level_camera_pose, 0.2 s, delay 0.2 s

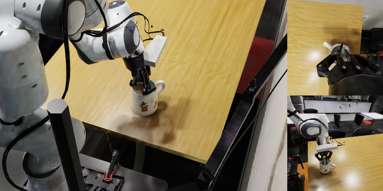R 8 1018 965, 29 95 -10, -32 -1 -95, 25. Camera 1120, 0 74 68, 100 0 0
R502754491529595490468499405025

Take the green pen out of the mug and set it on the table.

R504757491529595489467500406026
